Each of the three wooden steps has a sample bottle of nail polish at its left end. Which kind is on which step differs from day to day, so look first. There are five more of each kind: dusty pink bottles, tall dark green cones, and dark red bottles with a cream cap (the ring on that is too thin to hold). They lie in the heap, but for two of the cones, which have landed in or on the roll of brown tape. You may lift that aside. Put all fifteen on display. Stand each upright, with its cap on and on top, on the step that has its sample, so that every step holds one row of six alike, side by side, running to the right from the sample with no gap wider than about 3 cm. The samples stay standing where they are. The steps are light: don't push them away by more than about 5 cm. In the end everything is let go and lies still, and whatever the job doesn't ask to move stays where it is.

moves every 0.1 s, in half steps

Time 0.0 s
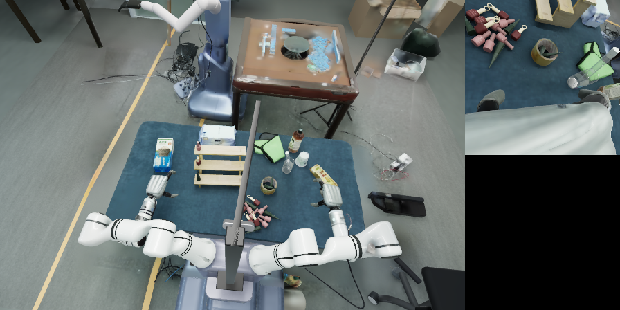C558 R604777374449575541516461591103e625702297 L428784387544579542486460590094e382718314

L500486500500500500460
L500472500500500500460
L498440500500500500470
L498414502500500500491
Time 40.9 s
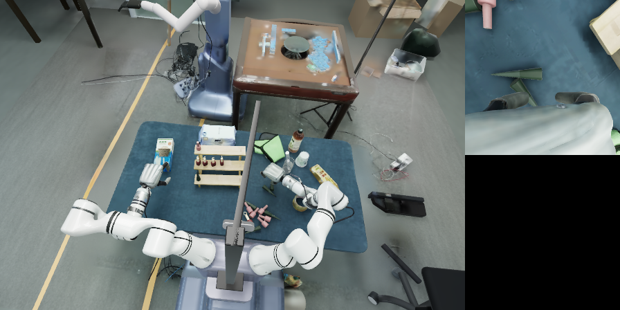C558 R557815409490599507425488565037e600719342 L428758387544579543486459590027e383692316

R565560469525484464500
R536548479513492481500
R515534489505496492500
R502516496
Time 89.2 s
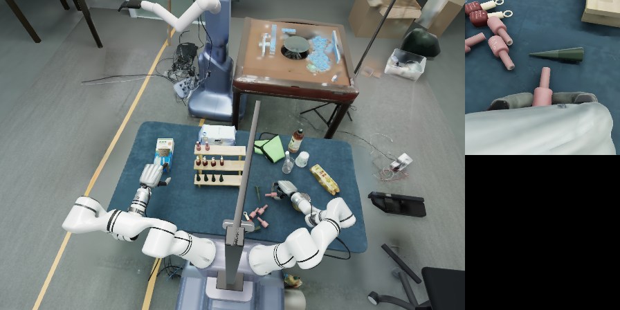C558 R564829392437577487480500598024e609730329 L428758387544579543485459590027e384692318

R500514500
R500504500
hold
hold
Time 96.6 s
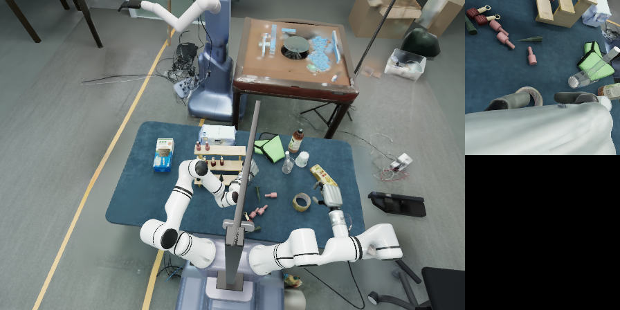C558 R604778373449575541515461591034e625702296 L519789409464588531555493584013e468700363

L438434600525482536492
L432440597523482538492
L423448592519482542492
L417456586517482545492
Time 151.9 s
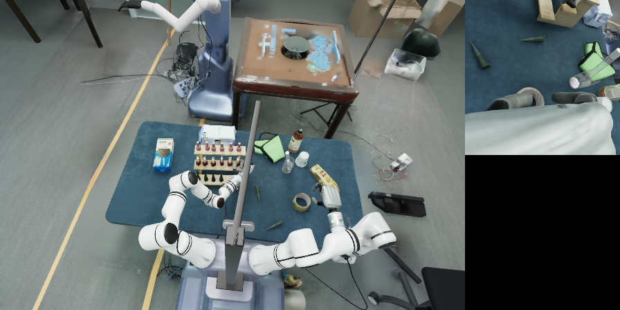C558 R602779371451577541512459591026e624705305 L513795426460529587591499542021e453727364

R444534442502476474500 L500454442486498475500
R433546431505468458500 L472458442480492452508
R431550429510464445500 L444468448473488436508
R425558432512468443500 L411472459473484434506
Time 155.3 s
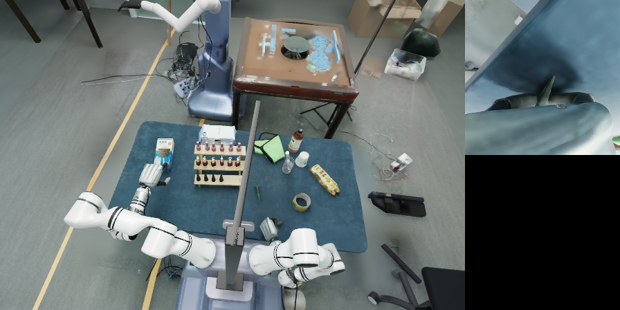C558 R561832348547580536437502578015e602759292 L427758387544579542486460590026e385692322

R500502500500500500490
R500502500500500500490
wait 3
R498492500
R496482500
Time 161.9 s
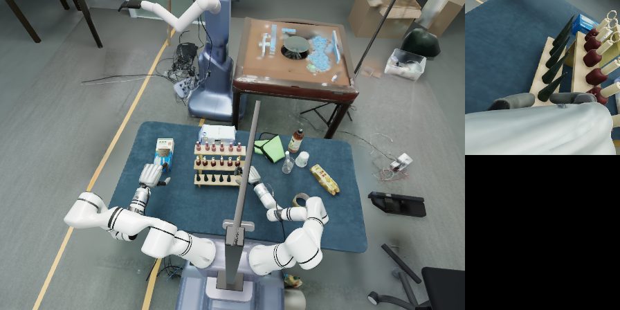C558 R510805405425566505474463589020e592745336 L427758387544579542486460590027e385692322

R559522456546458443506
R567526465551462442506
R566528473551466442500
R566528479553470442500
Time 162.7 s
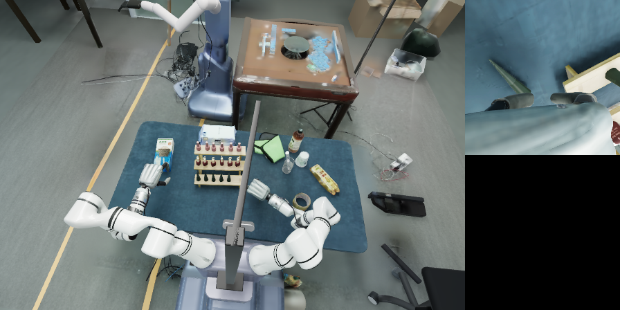C558 R534816395489587548410471532023e599740334 L427758387544579542486460590027e385692322

R546534475547480441500
R544542475544482443500
R527542484527488464500
R511538489509494485500
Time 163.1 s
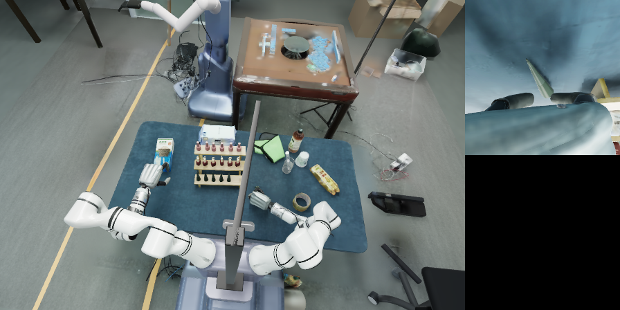C558 R541823392509572569402496518023e600743331 L427758387544579542486460590027e385692322

R504516500504498494500
R500506500
hold
hold
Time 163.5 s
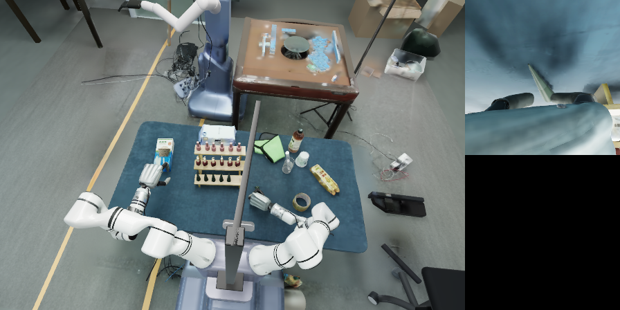C558 R542825392510571569402497517023e599745330 L427758387544579542486460590027e385692322

hold
R500508504
R501518508
R501528508
R500530506
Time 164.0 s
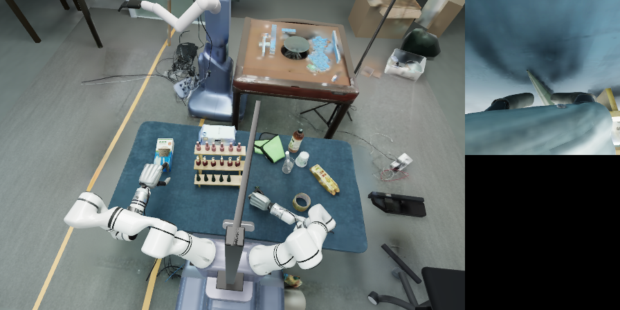C558 R542829393510571569402497517023e596748329 L427758387544579542486460590027e385692322

R500522504
R500514502
R500508502500500500474
R498508500500500500474
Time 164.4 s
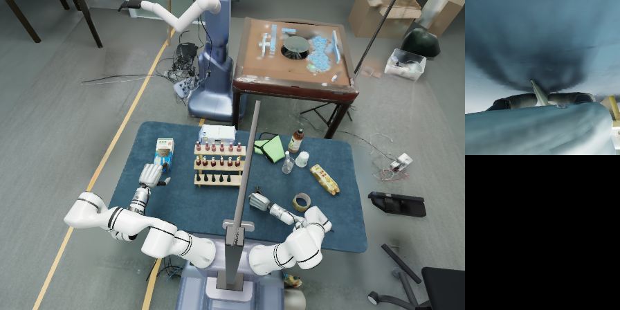C558 R542832394510571570402497517013e593751328 L427758387544579542486460590027e385692322

R500504500500500500491
R500504498500500500491
R500504496500500498491
R500502496
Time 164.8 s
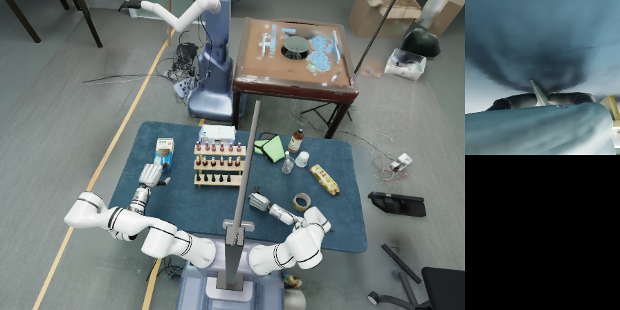C558 R541832394510570570402497517013e593751328 L427758387544579542486460590027e385692322

R502504496
R504504500
R504502500
hold
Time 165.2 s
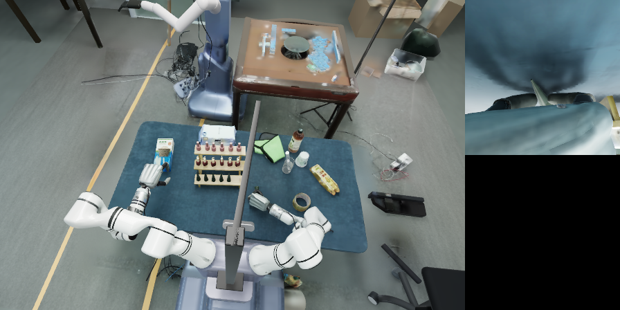C558 R541832394510571570402497517013e593751328 L427758387544579542486460590027e385692322

hold
hold
R500490500
R498478500500500502491
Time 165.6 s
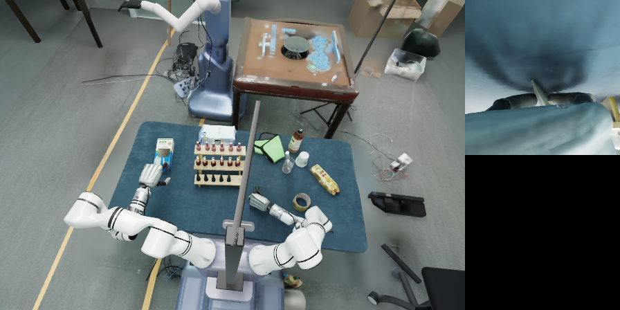C558 R542831393511571569402498517013e595749329 L427758387544579542486460590027e385692322

R491448507487506511491
R485420515474510520491
R478414522456520529491
R474424520443526534491
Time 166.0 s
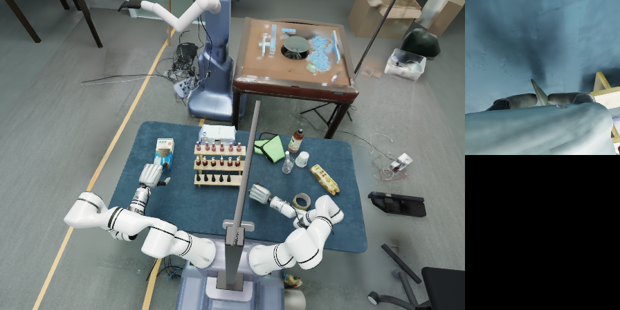C558 R540819395505588548405489530013e601734335 L427758387544579542486460590027e385692322

R468434520441532536491
R468440522443536534491
R464450519443540534491
R462454521445544532491
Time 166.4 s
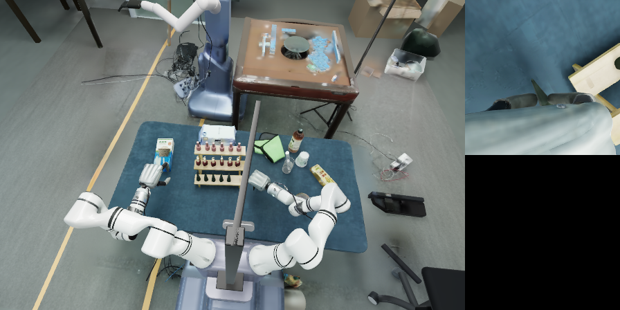C558 R534810398490599507421488560013e601718341 L427758387544579542486460590027e385692322

R458462519450550530491
R455468517452554530491
R453478514454560529491
R455484517458562525491
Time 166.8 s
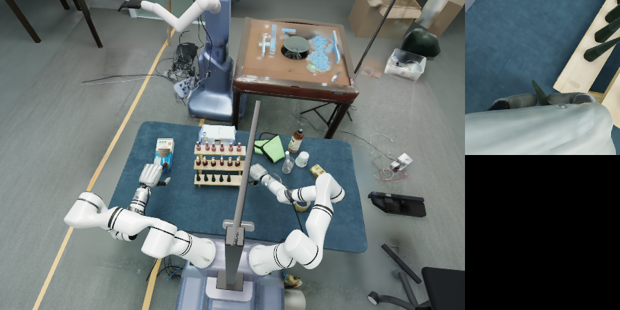C558 R527806401467593481454502589013e593710348 L427758387544579542486460590027e385692322

R457490517464566523491
R457498515468570522491
R459500513476572520491
R461498517483574519491
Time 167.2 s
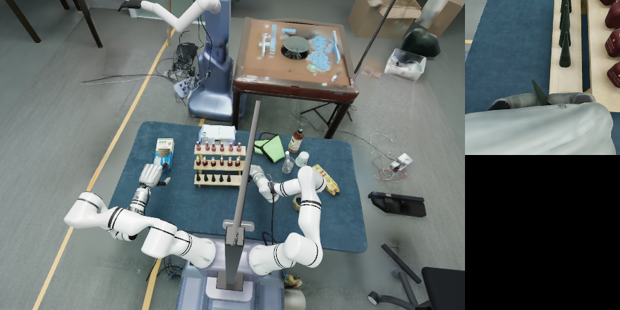C558 R519806404444581485500519598013e576708354 L427758387544579542486460590027e385692322

R467498518489576519491
R467496518495576520491
R473496516503576518491
R477494518507576517491
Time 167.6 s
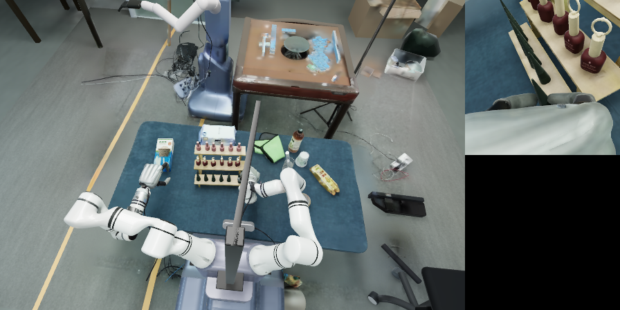C558 R513805408432571518548526584013e560715356 L427758387544579542486460590027e385692322

R481500517513572517491
R483506519519570517491
R491522507512542507491
R496530500504514500491
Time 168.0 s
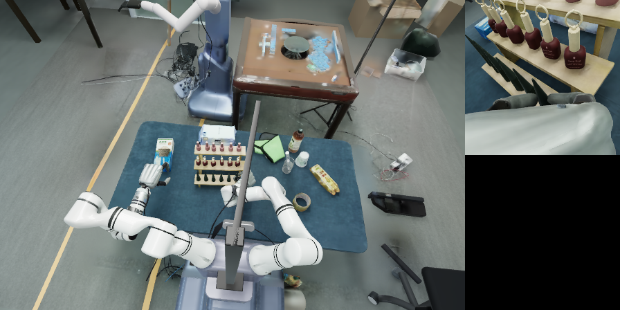C558 R510808410438562548574526563013e545725352 L427758387544579542486460590027e385692322

R504520500
R502512500
R504504502
hold
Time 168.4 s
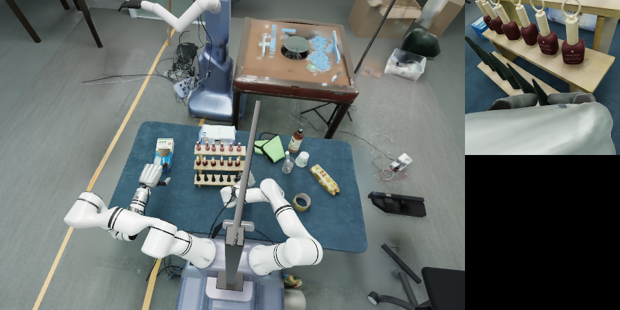C558 R510810411438561549574525562013e544728351 L427758387544579542486460590027e385692322

hold
hold
R502500498500500498517
R502500498500500498517
R502500498500500498513
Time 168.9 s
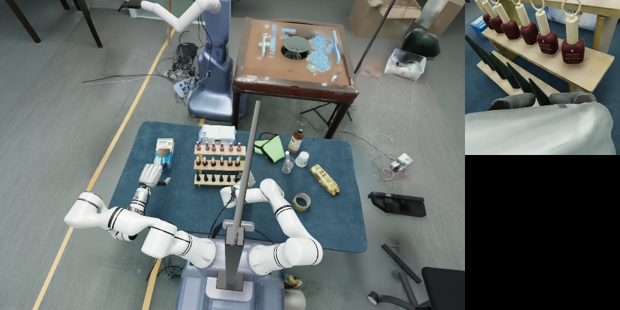C558 R510811410438562549574525562019e544728351 L427758387544579542486460590027e385692322

hold
hold
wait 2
R504490494
R509480491
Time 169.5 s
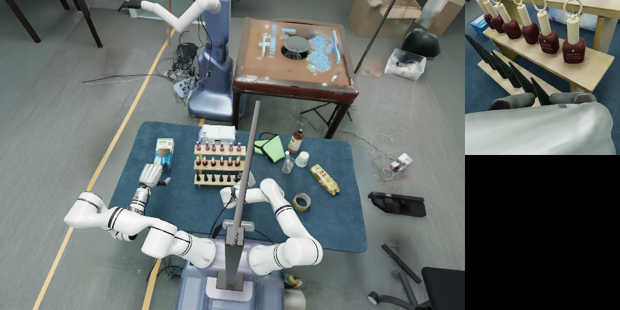C558 R511809409439562549574524563020e546726352 L427758387544579542486460590027e385692322

R535458483498494502500
R562442475498488502500
R600442479498474498538
R616454479498462496538
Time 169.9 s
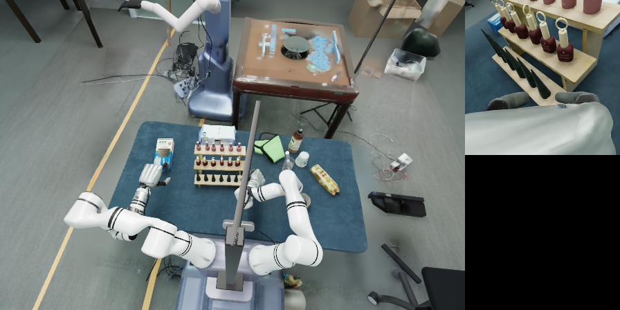C558 R524799405433563539565525572045e565717355 L427758387544579542486460590027e385692322

R632462478502462494521
R628466474506462494506
R629468468513464493500
R633468464517466489500
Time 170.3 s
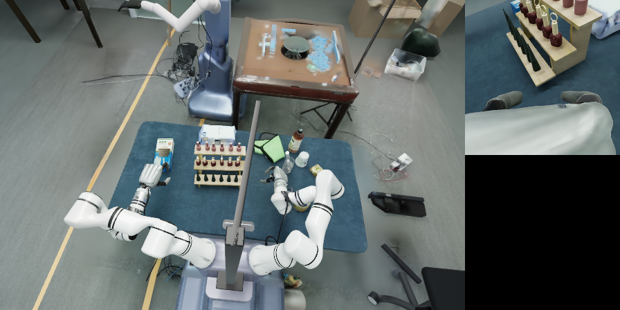C558 R550792401427564525545516588055e596704345 L427758387544579542486460590027e385692322

R630470454521470484500
R628468448526472480500
R623470437530476476500
R624470431534480472500
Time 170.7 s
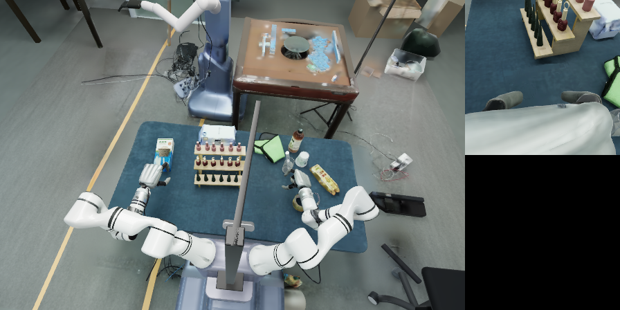C558 R574785391432569525527492596055e615700325 L427758387544579542486460590027e385692322

R620472429536486469500
R622470427539492463500
R607472432530496470500
R597476437522498478500
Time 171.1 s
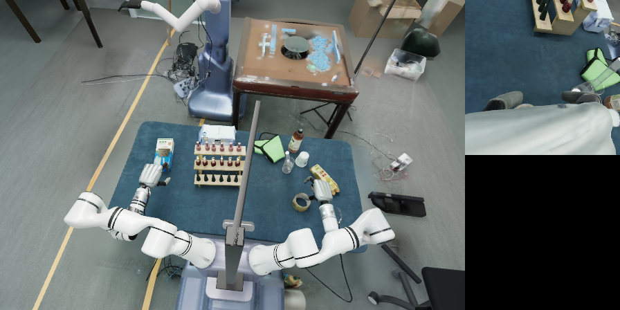C558 R596779378446575539517465592055e623702308 L427758387544579542486460590027e385692322

R567482457511500487500
R542490471504500494500
R515494489
R508498495
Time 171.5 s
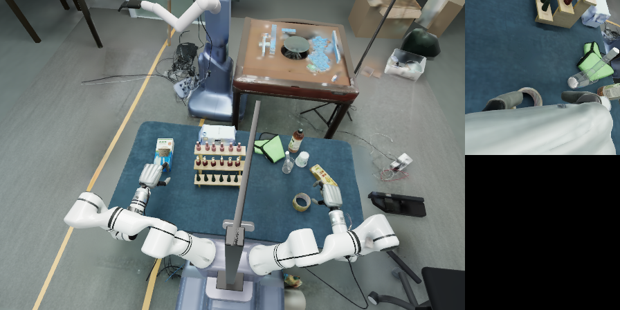C558 R604777373449575541516461591055e624702303 L427758387544579542486460590027e385692322

hold
hold
hold
hold
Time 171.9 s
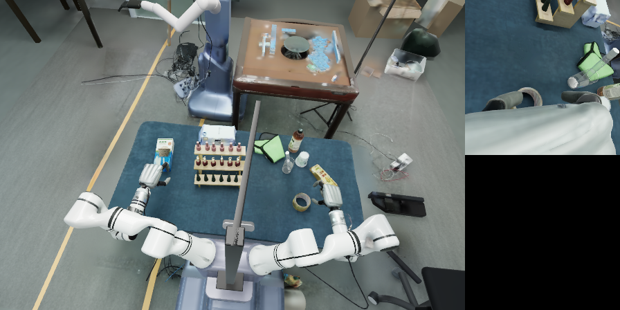C558 R604777373449575541515461591055e624701303 L427758387544579542486460590027e385692322

hold
hold
hold
hold
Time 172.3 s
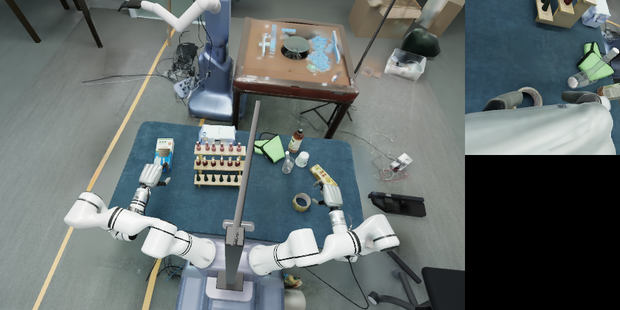C558 R604777373449575541515461591055e624701303 L427758387544579542486460590027e385692322

hold
hold
hold
hold
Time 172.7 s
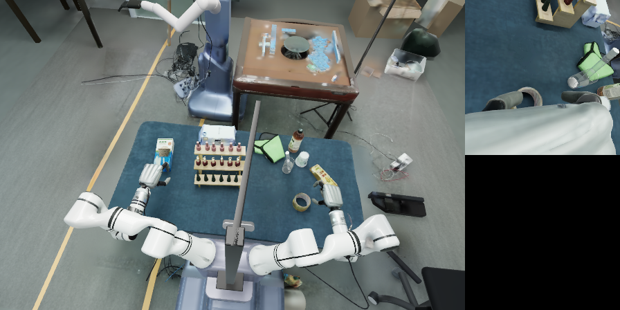C558 R604777373449575541515461591055e624701303 L427758387544579542486460590027e385692322

done
